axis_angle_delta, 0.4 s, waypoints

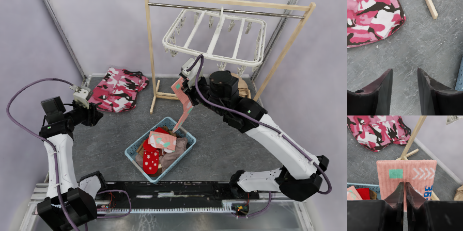R 266 -51 409, 75 62 -22, 66 -68 31, 2. L 278 312 237, 81 -39 -43, -43 -90 1, 32. Camera -193 1 891, 57 -2 -82, -1 -100 2

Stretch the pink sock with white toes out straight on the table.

right position: 0.2 -0.6 2.0; rotation: -0.70 -0.68 -0.23 1.0; gripper: 0.0
left position: 0.0 -0.1 0.1; rotation: 0.40 -0.90 -0.19 0.3; gripper: 3.1
